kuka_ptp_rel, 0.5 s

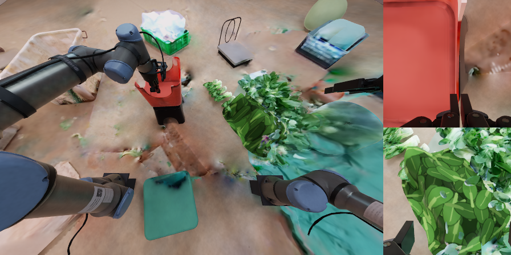R joints -72 -54 -112 -76 81 15, 376 -552 615, 50 -1 -86, -1 -100 1, 87. L joints -104 -102 -91 -71 89 72, 545 215 428, 9 -4 -100, -99 -6 -9, 5. Camera 74 0 938, 41 1 -91, 1 -100 -1

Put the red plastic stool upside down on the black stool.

R: GRIP(87.6)
L: PTP_REL {A1 -0.01, A2 0.04, A3 -0.84, A4 1.08, A5 0.31, A6 -0.57}
L: GRIP(0.5)
